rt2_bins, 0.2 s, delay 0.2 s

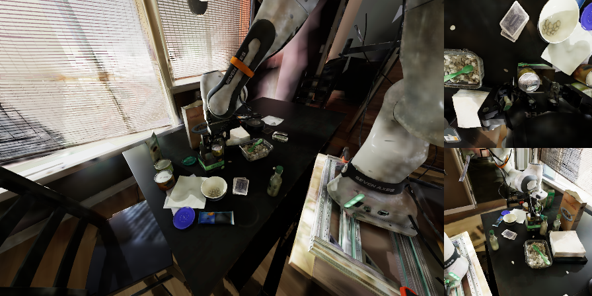R 550 93 139, -2 0 -100, 44 90 0, 78. Camera 193 497 541, 50 -63 -59, -80 -60 -4

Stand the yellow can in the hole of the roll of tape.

0 129 128 128 128 128 128 30
